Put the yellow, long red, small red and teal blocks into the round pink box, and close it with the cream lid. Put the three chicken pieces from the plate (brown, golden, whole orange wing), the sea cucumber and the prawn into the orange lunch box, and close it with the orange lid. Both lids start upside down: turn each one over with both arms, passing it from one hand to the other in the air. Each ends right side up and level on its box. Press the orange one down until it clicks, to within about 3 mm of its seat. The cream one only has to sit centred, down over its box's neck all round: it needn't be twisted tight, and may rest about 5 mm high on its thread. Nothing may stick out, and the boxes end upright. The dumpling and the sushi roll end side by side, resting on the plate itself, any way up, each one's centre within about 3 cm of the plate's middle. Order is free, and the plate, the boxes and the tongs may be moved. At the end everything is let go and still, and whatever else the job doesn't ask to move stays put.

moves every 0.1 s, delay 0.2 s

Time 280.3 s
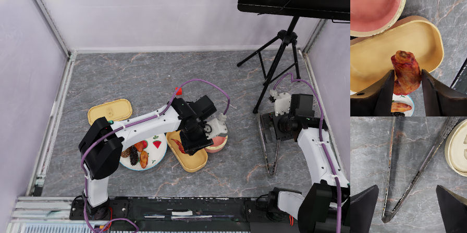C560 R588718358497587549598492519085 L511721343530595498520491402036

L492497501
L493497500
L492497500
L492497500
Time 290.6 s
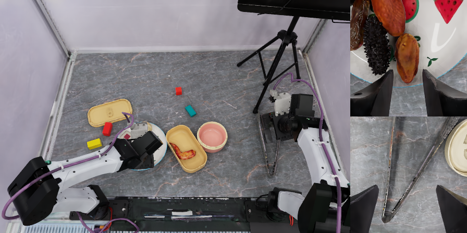C560 R588718358497587549598492519085 L466734339498588547600499506039

L500504499
L500504499
L499504499
L499502499
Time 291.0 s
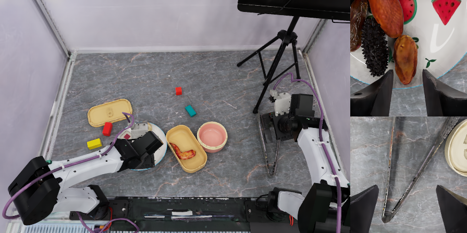C560 R588718358497587549598492519085 L466735339498588547600499506039

hold
hold
hold
L500500500500500500461
L500500500500500500461
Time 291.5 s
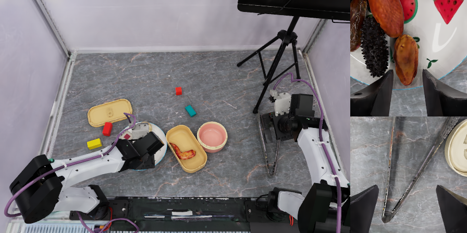C560 R588718358497587549598492519085 L466735339497588547600500506039

L500500500500500500473
L500500500500500500472
L500500500500500500472
L500484500
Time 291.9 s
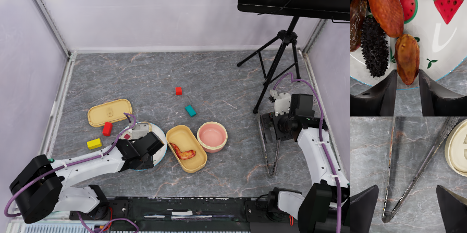C560 R588718358497587549598492519085 L466735339497588547600501506029

L500468500
L503450501498505501490
L508435505498509501490
L512448506496516502490
L510469502492522506490
L510489499489526508490
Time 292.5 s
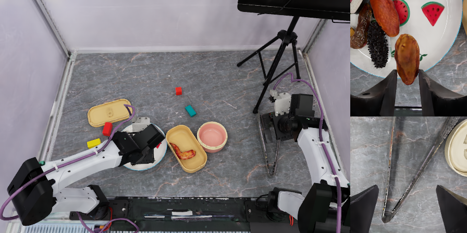C560 R588718358497587549598492519085 L469722341499588548600500503029

L512497500488528509490
L517495503490529506490
L520492506491529503490
L522490507492529502490
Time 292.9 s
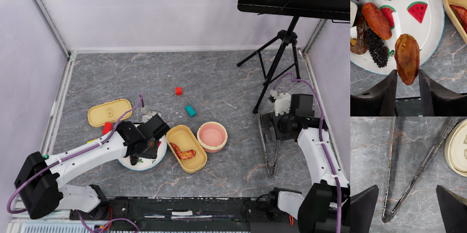C560 R588718358497587549598492519085 L472719342500591542598508482029

L522491507492529501490
L522491507492530501490
L522492506492530500490
L522491507493531500490
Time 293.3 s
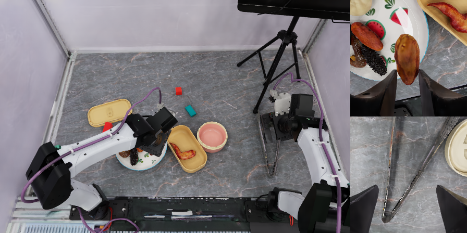C560 R588718358497587549598492519085 L477719344505594535590511457029

L522491507493531499490
L522491507493531499490
L522491507494531498490
L522491507494531497490
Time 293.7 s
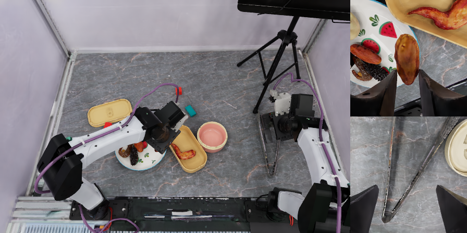C560 R588718358497587549598492519085 L483719346511596527575510435029

L523491507494531497490
L524490507495531496490
L524491507495531495490
L524491506495531494490
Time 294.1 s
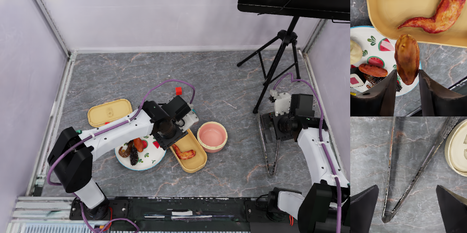C560 R588718358497587549598492519085 L488718349516597520555509417029

L524491507495531493490
L525490508496531492490
L525490507496531492490
L525490506496530492490
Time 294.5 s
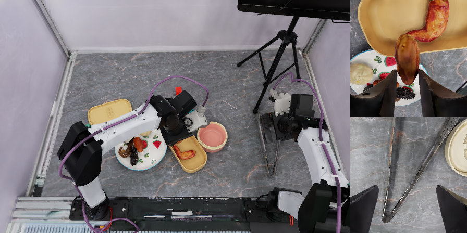C560 R588718358497587549598492519085 L494718351521597513532506405029

L524490505496527492490
L520491503496523492490
L515494501496520493490
L512496500496517493490
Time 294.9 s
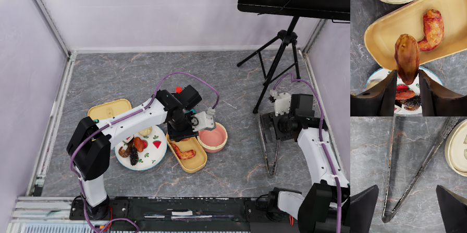C560 R588718358497587549598492519085 L499718354527596506507504400029

L511499499496516494490
L511500499496515494490
L511500500496514494490
L510497500496511494490
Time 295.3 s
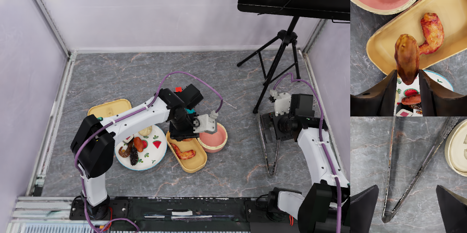C560 R588718358497587549598492519085 L501720355528596501492503400029

L510494500496508494490
L509491500497505494490
L509490499497504494490
L508491498496503494490
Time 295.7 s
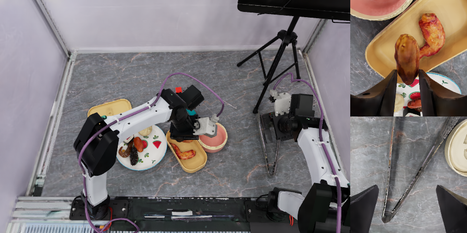C560 R588718358497587549598492519085 L501721355528596498485503401029

L508491498496503494490
L507492498496502495490
L504495497497501496490
L502499496497501498490
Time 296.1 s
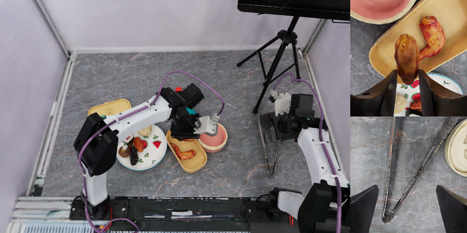C560 R588718358497587549598492519085 L503720355531595497483503401029

L500501497
L499501498
hold
hold
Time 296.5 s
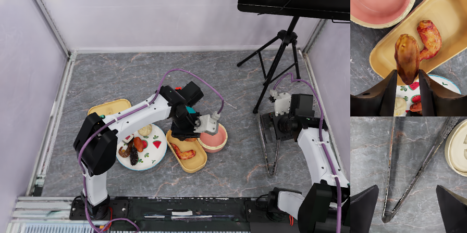C560 R588718358497587549598492519085 L504719355534594494482500402029

hold
L499510501
L498518501501498501490
L498528501
L498533501
L501527503
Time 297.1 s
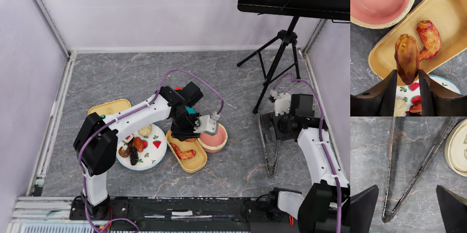C560 R588718358497587549598492519085 L503720354533594494482500402029

L503522505
L503519506503499499490
L502518504
L500518503
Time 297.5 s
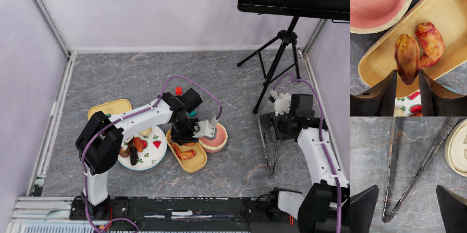C560 R588718358497587549598492519085 L503727354533594493482499402029

L500516503
L500514502
L500514502
L499515502
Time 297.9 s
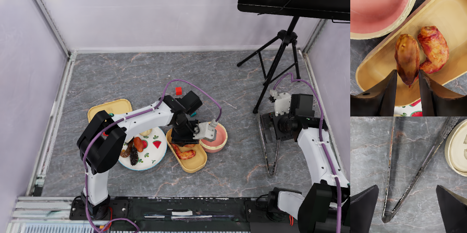C560 R588718358497587549598492519085 L503731354533594493482499402029

L499513502
L499511502
L498508501
L498507501
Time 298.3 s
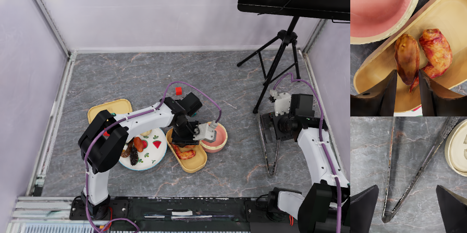C560 R588718358497587549598492519085 L504733354533594494482500402029

L498506501
L498505501
L498504501
L498503502
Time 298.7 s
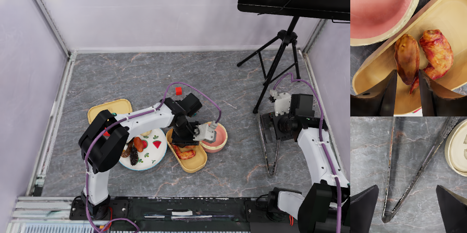C560 R588718358497587549598492519085 L504734354533594494482500402029

L499501502
hold
hold
hold
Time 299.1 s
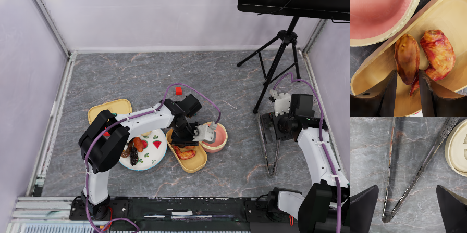C560 R588718358497587549598492519085 L503735355533594495482501402029

hold
hold
L500500499499500500514
L500500499499500500508
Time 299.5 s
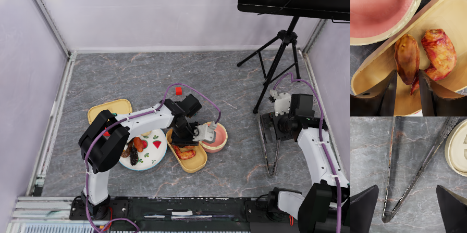C560 R588718358497587549598492519085 L503735355533594495483501402029

L500500499499500499507
hold
hold
hold
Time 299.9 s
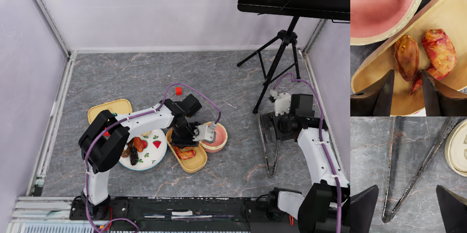C560 R588718358497587549598492519085 L503735355533594495483501401036

hold
L501484499
L501468499
L495455497500494500500
L491444497501489500500
L484453495502482501500
L478464495503477502500
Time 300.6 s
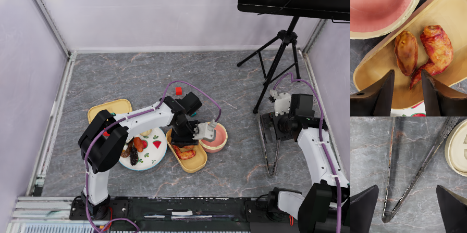C560 R588718358497587549598492519085 L502732355532595494485499401036

L475478496503474503509
L471490495502472504509
L471494495502472504507
L473493498504472503500
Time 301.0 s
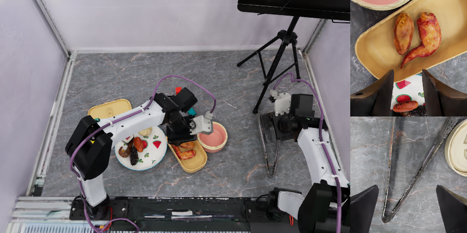C560 R588718358497587549598492519085 L498723352532595501504500400041

L476490500505472501500
L477489502506471501500
L478490502507471500500
L478491502507471500500
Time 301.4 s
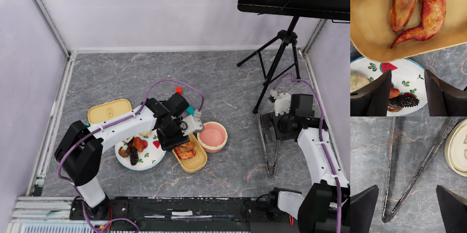C560 R588718358497587549598492519085 L488724349525596508532499405044

L477492501507471500500
L477491503508471499500
L477491503508471499500
L477492503508471499500
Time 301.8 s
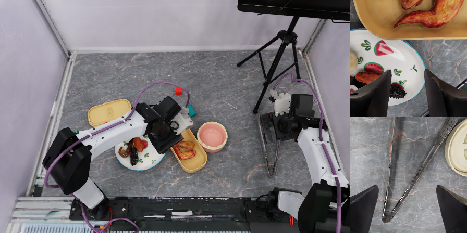C560 R588718358497587549598492519085 L483724347522597515553501415044

L477492503508471499500
L476493503509471498500
L475493502509471498500
L474493502510471498500
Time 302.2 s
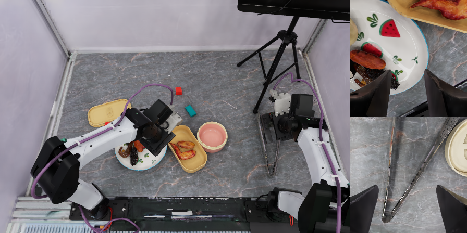C560 R588718358497587549598492519085 L475723346516596523575503434044

L475492503510471497500
L474494503510471497500
L473494503510471497500
L473494503510472497500
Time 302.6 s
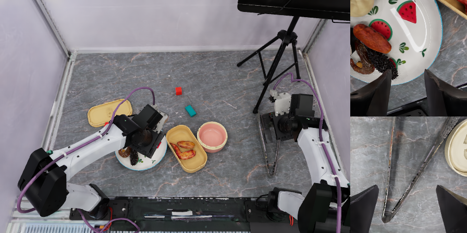C560 R588718358497587549598492519085 L469723344512594530588504453044

L481494505509479498500
L482494505509481498500
L482495504508482499500
L481496503508482499500
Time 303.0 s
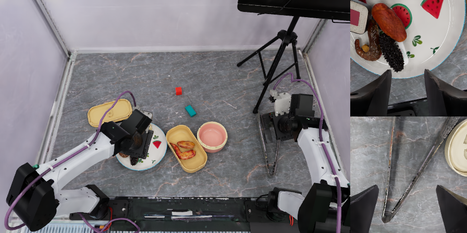C560 R588718358497587549598492519085 L462723343508592537597502474044

L484495504507486500500
L488498505506488501500
L489502505505489502500
L489505504505488502500
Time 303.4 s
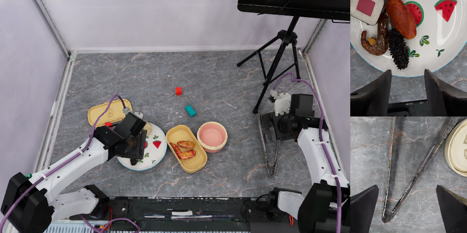C560 R588718358497587549598492519085 L459722343506591541599499488044

L490505505506488502500
L492503507507488501500
L494500508507490501500
L495497509507493501500
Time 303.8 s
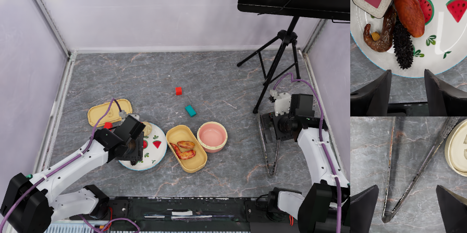C560 R588718358497587549598492519085 L457725341501591541600500497044

L496495509507495501500
L496495509507497502500
L496495508506497502500
L496495508506498502500
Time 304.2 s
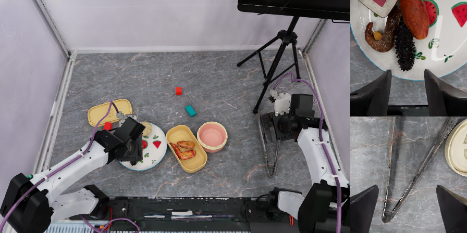C560 R588718358497587549598492519085 L456726342500591542600499503044

L496495507505498502500
L498496505503499502500
L499498502
hold
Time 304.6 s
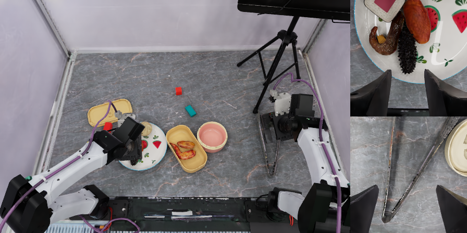C560 R588718358497587549598492519085 L455725343498589546600500505044

hold
hold
hold
L501508501
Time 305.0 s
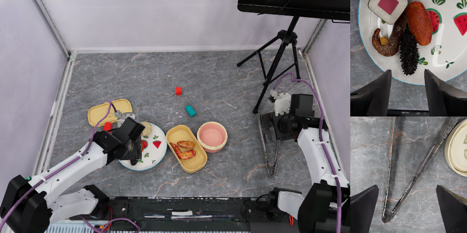C560 R588718358497587549598492519085 L455725344497588547600501505044

L500514501
L500514501
L499517500
L500516501
L500516501
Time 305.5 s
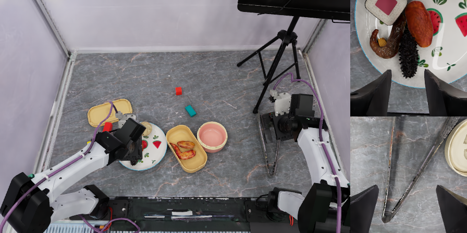C560 R588718358497587549598492519085 L455727344496588547600501505044

L499515500
L499512500
L499511501
L499512500
